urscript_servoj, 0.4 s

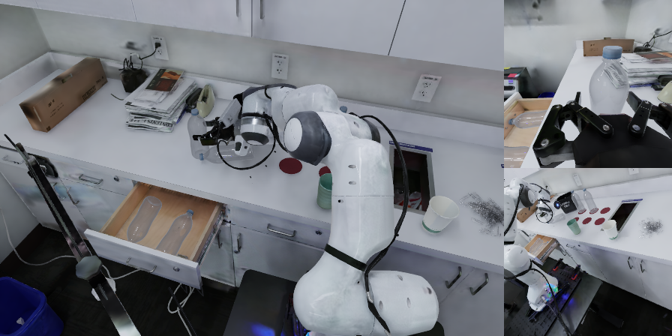R joints 15 49 25 -88 94 138 42, 586 588 130, 5 97 -22, 100 -5 -1, 87. Camera -299 130 893, 69 19 -70, 27 -96 0
servoj([0.2653, 0.8567, 0.4422, -1.5331, 1.6393, 2.4005, 0.7308])
rq_move(1)

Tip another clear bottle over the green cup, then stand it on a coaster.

servoj([0.2948, 0.9189, 0.4314, -1.4514, 1.6083, 2.4069, 0.7501])
rq_move(0)
